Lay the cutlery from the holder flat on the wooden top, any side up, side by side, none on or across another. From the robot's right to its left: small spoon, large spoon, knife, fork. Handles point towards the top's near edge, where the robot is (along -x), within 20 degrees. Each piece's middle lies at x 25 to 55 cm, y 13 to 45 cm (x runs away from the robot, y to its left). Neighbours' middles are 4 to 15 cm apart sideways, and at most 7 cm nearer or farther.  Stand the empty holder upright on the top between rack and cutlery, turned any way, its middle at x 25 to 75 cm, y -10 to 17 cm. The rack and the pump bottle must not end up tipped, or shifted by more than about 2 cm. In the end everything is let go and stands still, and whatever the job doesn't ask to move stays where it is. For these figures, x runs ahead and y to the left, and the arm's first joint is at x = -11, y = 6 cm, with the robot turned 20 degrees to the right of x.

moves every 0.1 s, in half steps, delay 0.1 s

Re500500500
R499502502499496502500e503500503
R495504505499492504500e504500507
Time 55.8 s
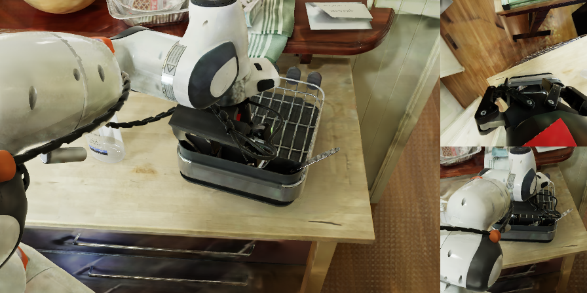C551 R510693394512599489414516548090e435587310

R492506510498486509500e508500512
R490510515497478513500e512498520
R485512521499472519500e516498527
R483514528500468521500e520498534
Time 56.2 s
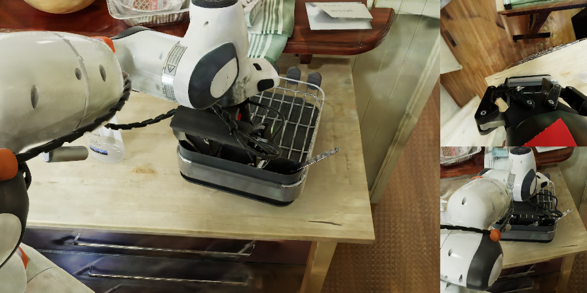C551 R509694395510599489410514542090e435587310

R482514534499464525500e523500539
R483514538499460527500e527500546
R480514541500456529500e530500550
R478514541502452531500e533502553
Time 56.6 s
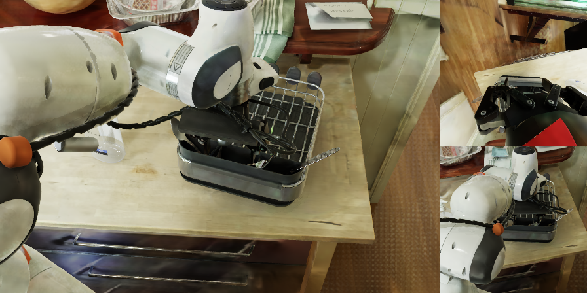C551 R506697398502600491404504526090e437587314

R477514544503448532500e534504555
R473514547505446534500e536504556
R473514551508444535500e537506560
R472516555512442536500e540508562
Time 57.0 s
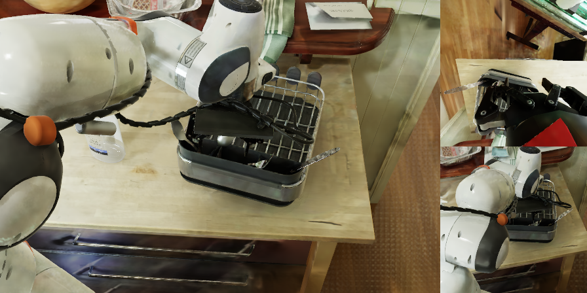C551 R502699404491599493400491501090e441587319

R472516557516440537500e540510562
R473514559518440536500e542512561
R473512561522440535500e542514561
R472512564524442535500e541516559
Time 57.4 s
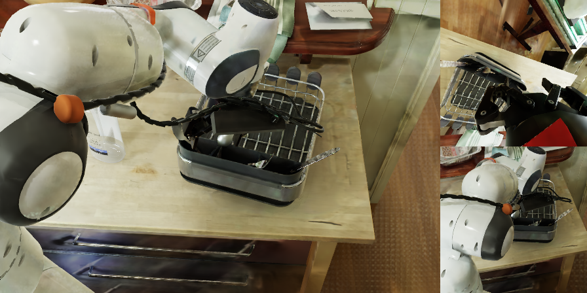C551 R497703411477597496407477472090e445589326

R472510566528442534500e541518559
R472508566530444533500e543520557
R474506565534446532500e542520555
R474506565535448530500e541522551
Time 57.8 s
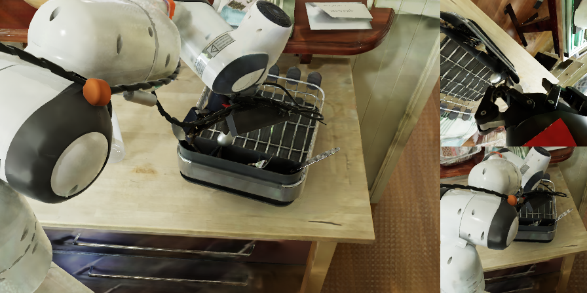C551 R492705419464593501423471444090e450590333

R476504565537450527500e540522549
R478502562536454525500e537522546
R480500562535458523500e537522544
R482498557535462523500e534522540
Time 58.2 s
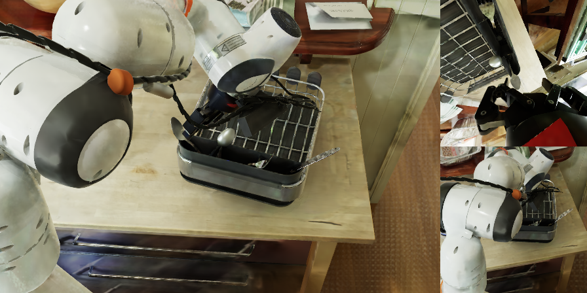C551 R487707428452587507444476421090e454593339

R484496554533464522500e533522537
R487494549530468519500e530520533
R491494544528474517500e529520529
R492492539525478514500e525516524
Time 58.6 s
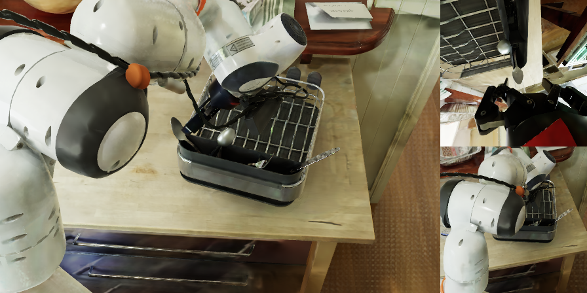C551 R485708433445583511457483411090e457595343

R494490531520482513500e520514519
R496490524515488510500e516512514
R497488518511492509500e513508511
R500488515508494508500
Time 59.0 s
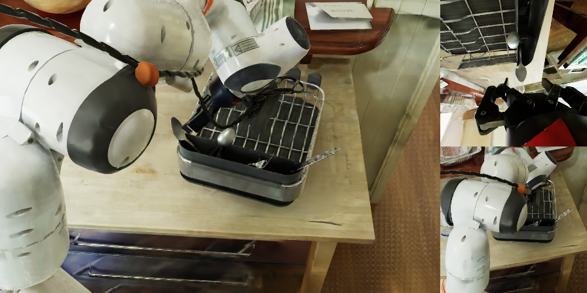C551 R484709436442581513464489407090e459596345

R499488513506496507500
R501488510504496507500
R501488510504496507500
R500490508504498507500
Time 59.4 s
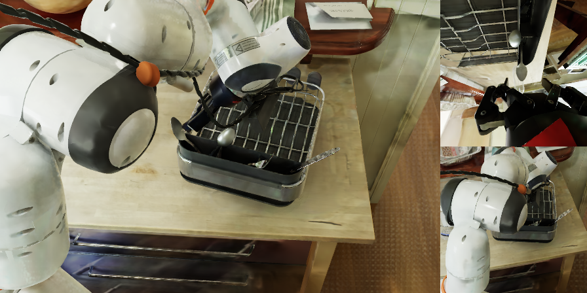C551 R484708437441580513465490407090e459596345

R502496508
hold
hold
hold
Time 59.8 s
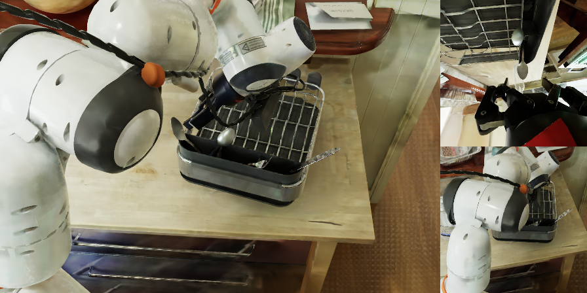C551 R485707438439578514466491406090e460597346

hold
hold
hold
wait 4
R487520497499500498472
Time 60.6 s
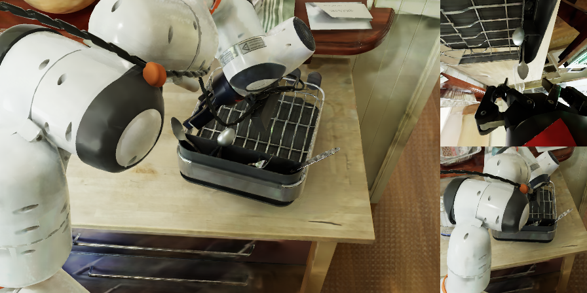C551 R484707438439578514466490406090e460597346

R477540498499500498472
R477544498499500498474
R473552501501502498484
R474554505501502498495
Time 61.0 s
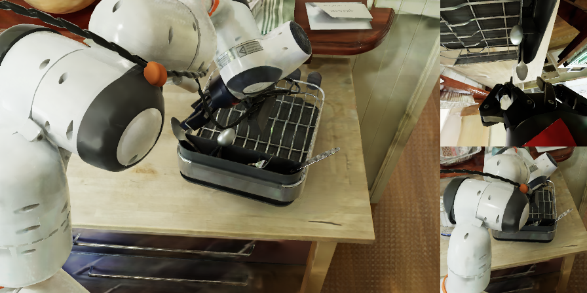C551 R482710438438577513467489406064e460598347

R477552506
R479548506
R485538506503500495500
R489532505502500493500
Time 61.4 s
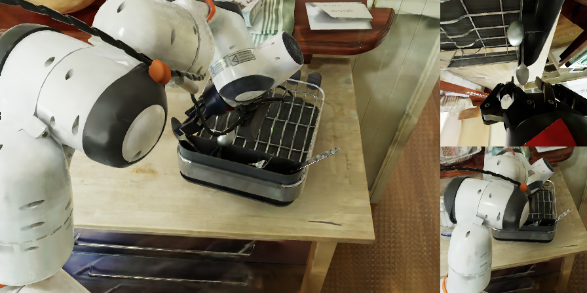C551 R478715438437576513467489406062e461598348

R489528505502500493500
R489528507502502493500
R487530506503502495500
R487532506
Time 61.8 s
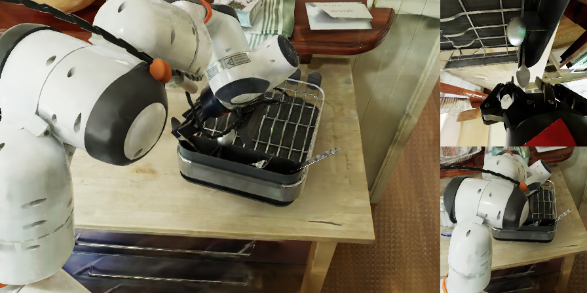C551 R477717438437577513467489406062e461599349

R489530505
R493526504502500493500
R497522503502500493500
R499518502502500493500
